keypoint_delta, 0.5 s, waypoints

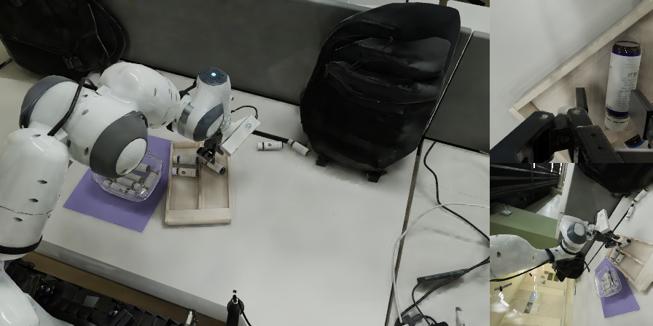R -89 1100 850, -3 100 6, -60 3 -80, 39. Camera 1147, 0 80 60, 100 0 0

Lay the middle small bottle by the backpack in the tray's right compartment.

R536463522526495506561500478
